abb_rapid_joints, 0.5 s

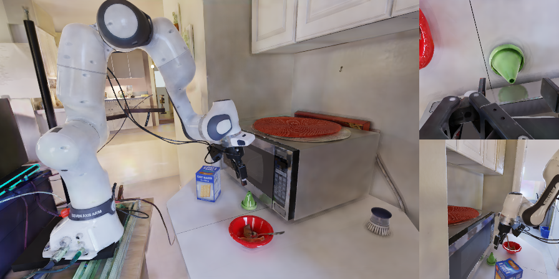R joints -2 14 15 -139 -25 163 36, 525 140 133, 22 0 -98, -2 100 -1, 67. Camera 287 -615 537, 14 95 -27, 99 -15 -4
MoveAbsJ [-1.7,13.8,14.8,-138.8,-24.7,163.3,35.6], vmax, fine, tool0;
g_MoveTo 66.5;

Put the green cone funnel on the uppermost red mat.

MoveAbsJ [0.5,17.6,12.3,-135.6,-27.8,165.1,39.3], vmax, fine, tool0;
g_MoveTo 66.4;
